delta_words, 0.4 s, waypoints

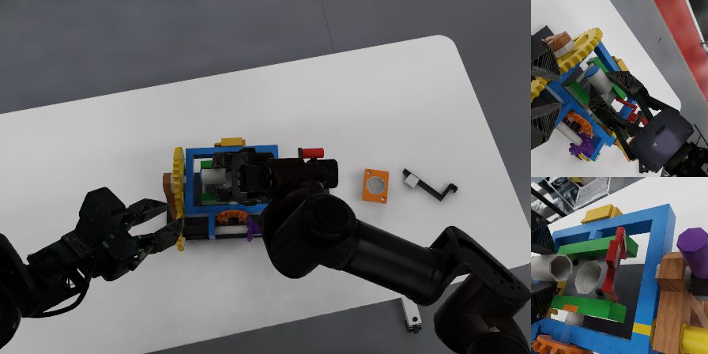R -94 924 364, -53 79 31, 4 39 -92, 28. L -158 871 273, 53 64 56, 72 0 -69, 27. Camera 1099, 0 93 37, 100 0 0

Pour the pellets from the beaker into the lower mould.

R right 5 tipleft 9 close 12 L right 0 open 2
